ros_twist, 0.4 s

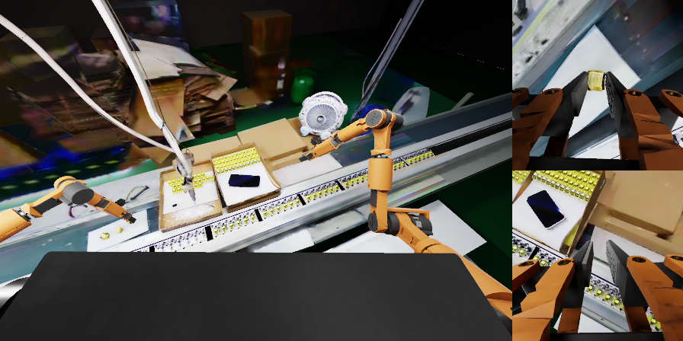R 584 -219 339, 32 38 -87, 76 -65 0, 18. L 373 583 137, 6 -2 -100, -31 -95 0, 24. Base. Camera 55 -2 921, 61 0 -79, 0 -100 1

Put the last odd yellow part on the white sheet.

right_twist: {linear: {x: 0.000, y: 0.000, z: 0.000}, angular: {x: 0.00, y: 0.00, z: 0.00}}
right_gripper: {position: 0.019}
left_twist: {linear: {x: -0.017, y: 0.009, z: -0.004}, angular: {x: 0.01, y: 0.00, z: -0.02}}
left_gripper: {position: 0.019}
cmd_vel: {linear: {x: 0.000, y: 0.000}, angular: {z: 0.000}}
